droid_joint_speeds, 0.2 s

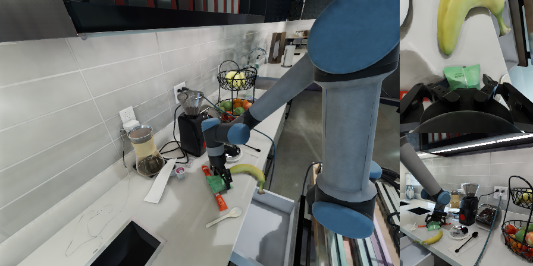R joints -194 -74 127 -125 -83 111, 402 72 7, -27 19 -94, -77 55 34, 85. Camera 228 529 607, 43 -72 -55, -88 -47 -7

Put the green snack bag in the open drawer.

[0.08, -0.08, 0.23, -0.57, -0.15, 0.12, 0.00]
